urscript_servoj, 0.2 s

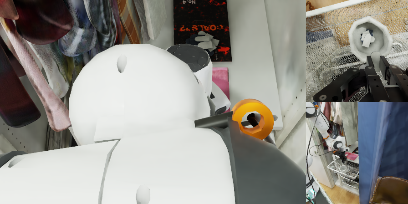R joints 37 22 -20 -140 14 153 1, 433 109 7, -11 -4 -99, -7 100 -3, 17. Camera 149 61 869, 41 15 -90, 31 -95 -2
servoj([0.6467, 0.3843, -0.3568, -2.4374, 0.2366, 2.6685, 0.0210])
rq_move(206)

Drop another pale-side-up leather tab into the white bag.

servoj([0.6088, 0.5426, -0.2832, -2.4263, 0.3773, 2.7827, 0.0610])
rq_move(254)
